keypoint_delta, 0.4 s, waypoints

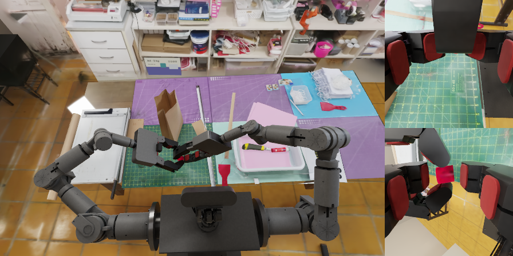R -87 1107 454, -71 70 -2, 70 71 2, 62. L -84 1119 460, 76 65 2, 1 2 -100, 3. Camera 1325, -2 86 50, 100 2 0

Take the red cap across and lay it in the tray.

R497503498543543503456455501 L498501501500501505501501496
